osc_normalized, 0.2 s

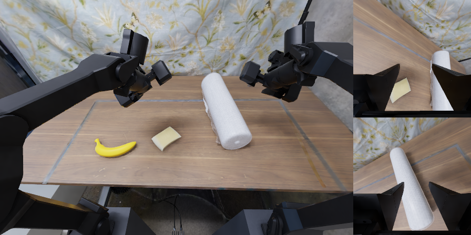R 410 -259 221, 65 7 -76, -27 -91 -32, 54. L 400 131 229, 73 -10 -67, 29 -85 44, 71. Camera -50 21 542, 69 2 -72, 2 -100 -2

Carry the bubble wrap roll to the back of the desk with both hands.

[0.119, -0.030, -0.101, 0.189, 0.095, -0.144, 0.05, 0.100, -0.259, -0.115, -0.285, 0.059, 0.173, -0.49]
